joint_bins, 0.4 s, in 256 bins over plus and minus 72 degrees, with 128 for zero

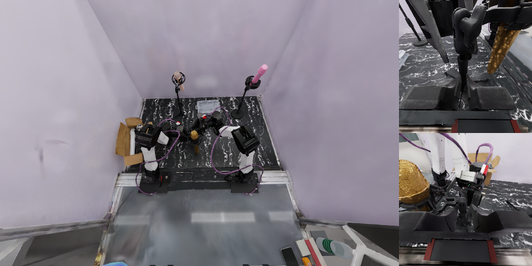R joints 31 108 57 54 -75 4, 277 55 184, -28 96 -1, 96 27 -3, 37. L joints -16 113 34 79 81 0, 271 54 97, -11 -99 0, -99 11 1, 13. Camera -197 -22 977, 50 2 -87, 1 -100 -2

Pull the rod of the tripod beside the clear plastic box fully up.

127 125 128 122 126 127 0 128 129 127 124 126 129 0
